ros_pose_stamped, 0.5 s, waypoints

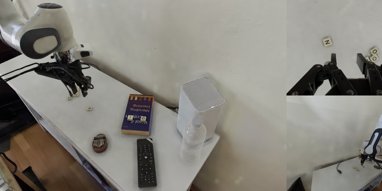R 417 -24 74, -3 1 -100, -35 94 2, 41. Camera 181 -616 595, 52 50 -70, 66 -75 -5
pose: {position: {x: 0.4173, y: -0.0237, z: 0.0739}, orientation: {x: 0.177, y: -0.984, z: -0.009, w: 0.012}}
gripper: {position: 0.0407}

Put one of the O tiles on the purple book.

pose: {position: {x: 0.3912, y: 0.0615, z: 0.0342}, orientation: {x: 0.221, y: -0.975, z: -0.001, w: -0.002}}
gripper: {position: 0.0413}
